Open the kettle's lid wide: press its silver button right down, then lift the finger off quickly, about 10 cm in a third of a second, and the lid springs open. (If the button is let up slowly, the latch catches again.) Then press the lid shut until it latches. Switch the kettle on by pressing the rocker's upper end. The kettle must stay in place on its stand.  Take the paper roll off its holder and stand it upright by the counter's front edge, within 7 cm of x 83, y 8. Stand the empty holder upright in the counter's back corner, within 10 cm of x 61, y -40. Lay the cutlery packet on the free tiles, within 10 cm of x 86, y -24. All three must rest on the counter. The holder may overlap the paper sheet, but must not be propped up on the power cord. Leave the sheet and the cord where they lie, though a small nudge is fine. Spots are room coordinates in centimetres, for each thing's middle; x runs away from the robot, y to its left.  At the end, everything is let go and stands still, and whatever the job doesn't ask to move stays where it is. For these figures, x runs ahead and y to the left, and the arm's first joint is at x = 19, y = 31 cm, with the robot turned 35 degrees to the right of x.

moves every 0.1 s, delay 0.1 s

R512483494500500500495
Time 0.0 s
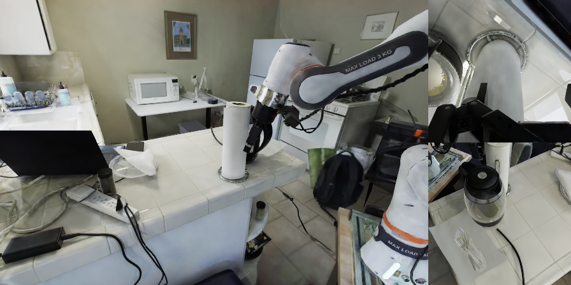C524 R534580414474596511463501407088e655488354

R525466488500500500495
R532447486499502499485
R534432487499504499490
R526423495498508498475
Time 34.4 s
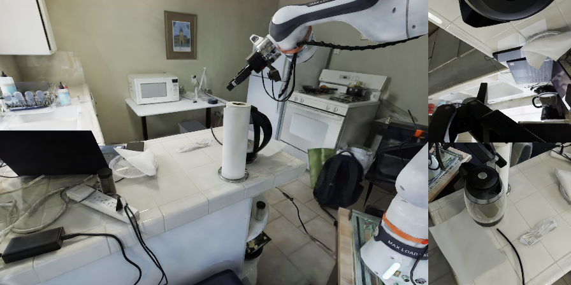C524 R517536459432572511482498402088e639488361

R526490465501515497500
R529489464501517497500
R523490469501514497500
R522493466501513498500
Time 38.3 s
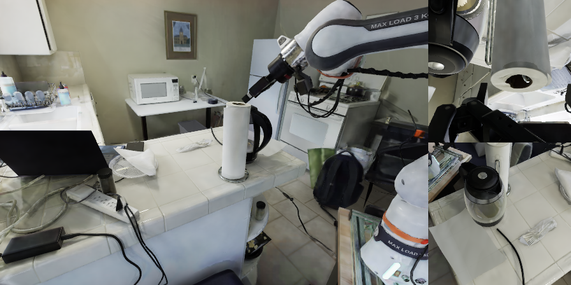C524 R530541427442575533450500414088e654495325

R479534516
R476536518
R482527514
R490516510
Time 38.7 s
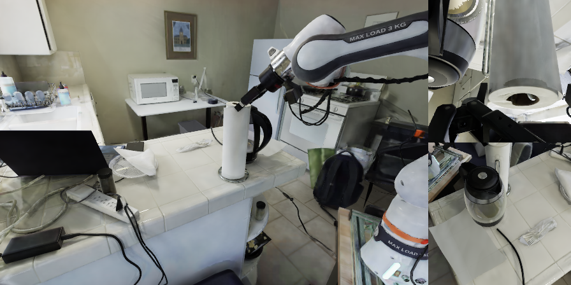C524 R525549430442575532450499413088e650493331

R497504506
R502495504
R502494503503501501460
R503495503502501501460
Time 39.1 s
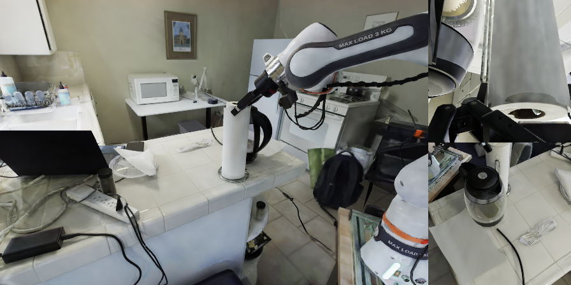C524 R523552431442575532450498413087e648491334

R503496503502501501460
R504498502502501501460
R504498502502501501460
R504498502502501501460
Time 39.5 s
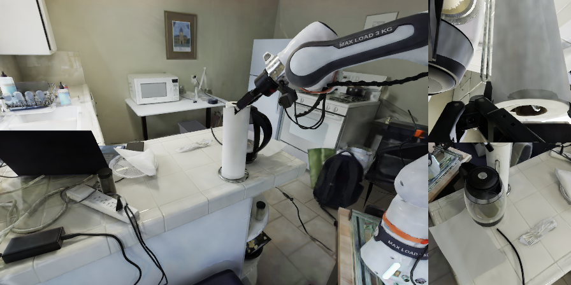C524 R523551431442575532450498413077e648492334

R504498502
R504498502
R504499501
R503500500
R502488500
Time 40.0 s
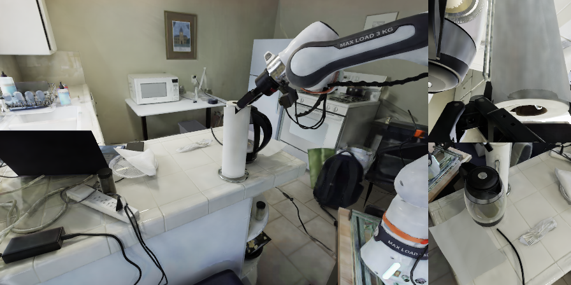C524 R524551432442574534449499414077e648492333

R500476499
R499456499
R497440498
R496427499
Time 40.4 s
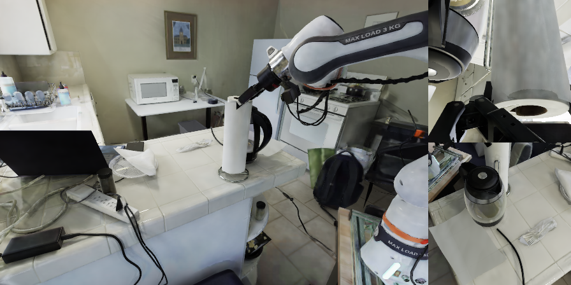C524 R524542431441573535449501414077e649493331

R497421500
R497420501497501498490
R497421502497501498490
R497422504497501498490
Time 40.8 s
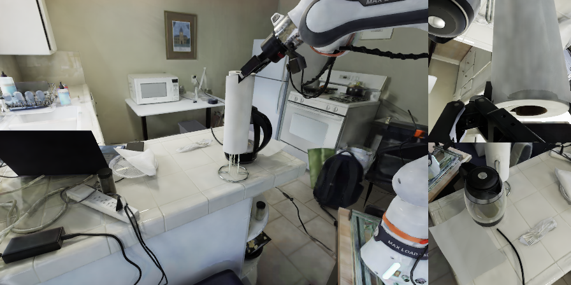C524 R524522430441572536449501414077e650494328

R497423505497501498490
R496423507496500498490
R495424509496500498490
R495423512496500498490
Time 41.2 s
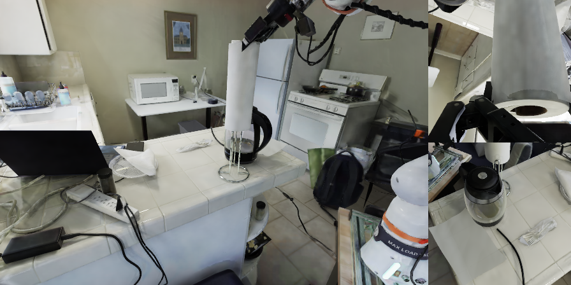C524 R524498428441572537449502414077e648493330

R494423513496501498490
R494446514495501499490
R494468514495501499490
R495488515495501498490
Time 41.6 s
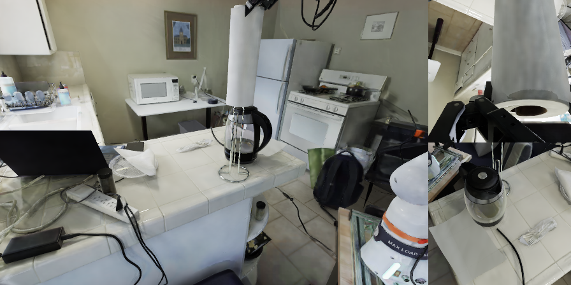C524 R524478428441572536450502414077e645491337

R496497514496501498490
R497499511497501498490
R498499509497501498490
R498498507
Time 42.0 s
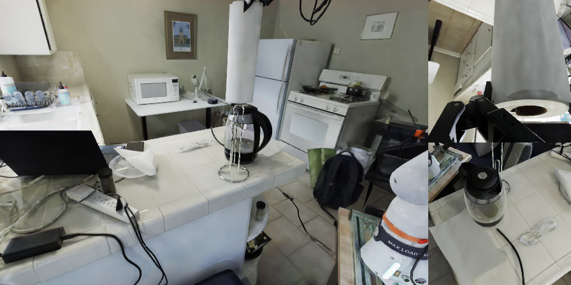C524 R524477430441573535449501414077e643490341

R498498505
R498498502
hold
hold
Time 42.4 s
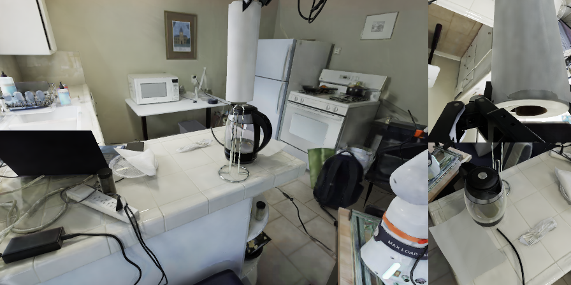C524 R523476432442574534449500414077e642489344

R501500497
R501501498
R501502498
R501502499
R501502499
R501502499
R501502499
R502502499
R502502500
R502502500
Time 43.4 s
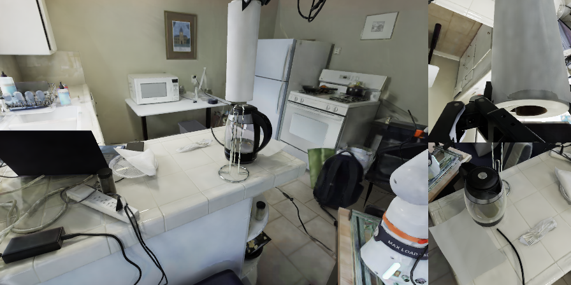C524 R523476431442574534449500414077e642489344

R502501500
hold
hold
hold
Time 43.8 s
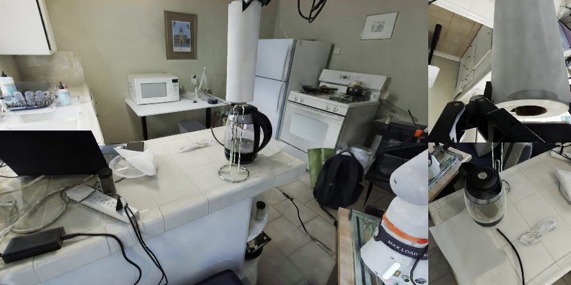C524 R523477431443575534449500414077e642489344

hold
hold
hold
hold
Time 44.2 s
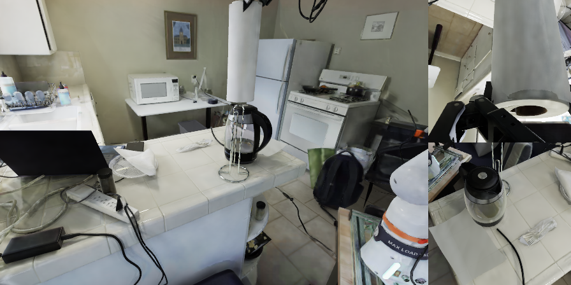C524 R524477431443575534449500414077e642489344

hold
R485499493500497501490
R472499485501495501490
R460499479501493501490
R463498483500494500490
R460496484500494500490
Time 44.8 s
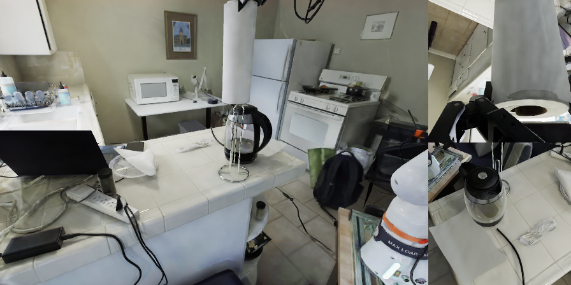C524 R517478425441574532453501412077e641489345

R458493485500493501490
R452491483500492501490
R460491487499493501490
R458491486499493501490
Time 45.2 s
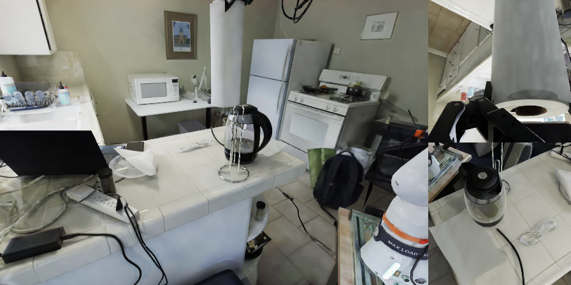C524 R508478420440575530458502409077e639488348

R456490486499492502490
R452490482499491502490
R460490486499493502490
R460497487498493502490
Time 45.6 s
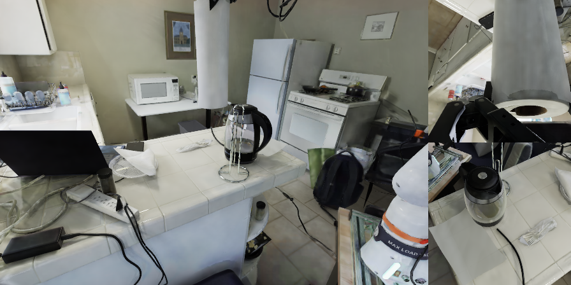C524 R497478414439575526464503407077e634488354

R460503487498493502490
R456509485498492502490
R466506489498494502490
R475515494498496502490
